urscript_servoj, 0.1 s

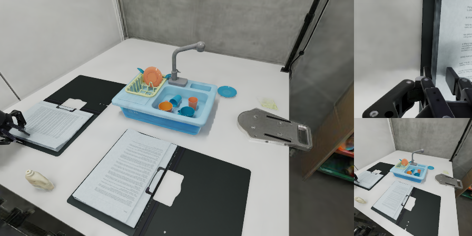R joints 62 48 -10 -127 45 186 98, 416 342 34, 27 3 -96, 96 6 27, 28. Camera 223 -369 559, 67 29 -69, 39 -92 0
servoj([1.0873, 0.8311, -0.1827, -2.2230, 0.7833, 3.2416, 1.7180])
rq_move(174)

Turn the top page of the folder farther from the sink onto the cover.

servoj([1.0889, 0.8407, -0.2019, -2.2006, 0.7775, 3.2192, 1.7155])
rq_move(173)
